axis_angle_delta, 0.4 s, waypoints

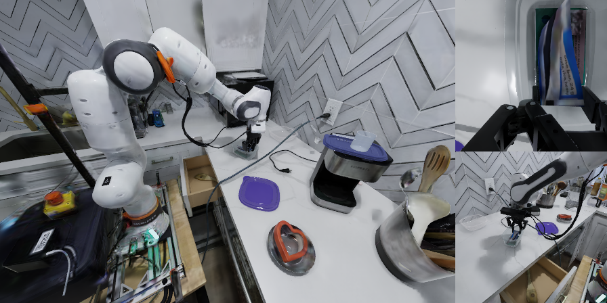R 556 72 45, -4 11 -99, 95 32 0, 47. Camera 157 -478 515, 35 74 -57, 90 -44 -2

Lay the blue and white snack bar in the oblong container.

position: 0.2 0.0 -0.2; rotation: -0.34 -0.31 -0.89 1.4; gripper: 4.7
